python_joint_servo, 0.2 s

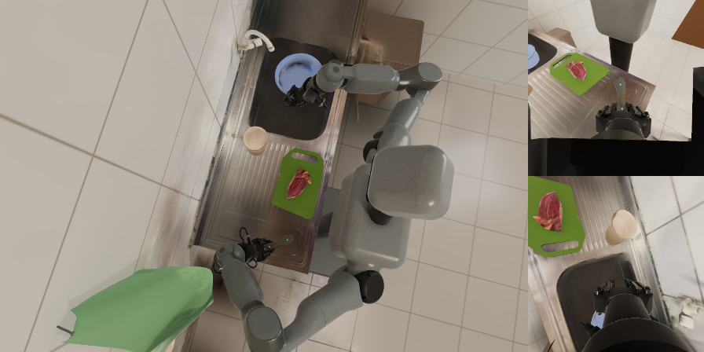R joints 55 -23 -79 127 -3 -31 -74, 361 -431 292, 42 2 -91, 88 -26 40, 31. L joints 117 57 -51 -105 -36 -34 49, 277 176 208, -50 -27 -82, -52 85 3, 30. Camera 315 160 1578, 5 -19 -98, -97 -25 0
right.servo_j([0.958, -0.402, -1.381, 2.210, -0.052, -0.543, -1.297])
right.gripper.move(0.031)
left.servo_j([2.043, 0.999, -0.889, -1.833, -0.629, -0.597, 0.860])
left.gripper.move(0.030)

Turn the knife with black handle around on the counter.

right.gripper.move(0.032)
left.servo_j([2.066, 0.986, -0.952, -1.862, -0.538, -0.605, 0.897])
left.gripper.move(0.000)
